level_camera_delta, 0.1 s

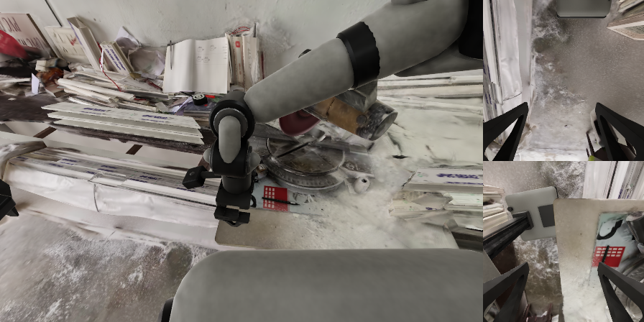R -12 383 225, 0 100 0, 15 0 99, 87. L -420 296 117, 0 100 0, -1 0 -100, 87. Base. Camera 468, -1 72 70, 100 1 0

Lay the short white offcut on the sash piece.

R500500500500500500501 L500500500500500500501 B497491502
